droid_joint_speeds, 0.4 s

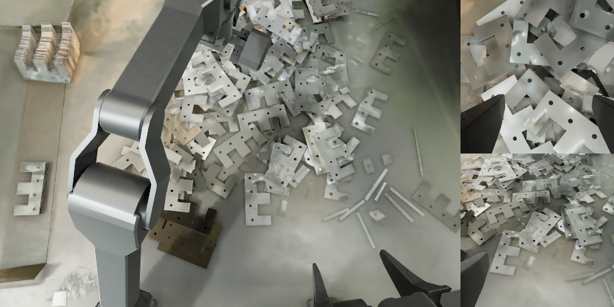R joints 6 7 47 -74 -4 -2, 105 -148 208, 81 16 -56, 18 -98 -2, 86. L joints -18 129 118 -60 -7 6, 497 30 100, 35 1 -94, -36 -92 -15, 60. Camera 139 6 615, 27 -1 -96, 0 -100 1

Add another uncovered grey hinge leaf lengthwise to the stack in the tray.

[0.00, 0.00, 0.00, 0.00, 0.00, 0.00, 0.00, -0.38, 0.32, 0.38, -0.05, 0.06, 0.35, 0.30]
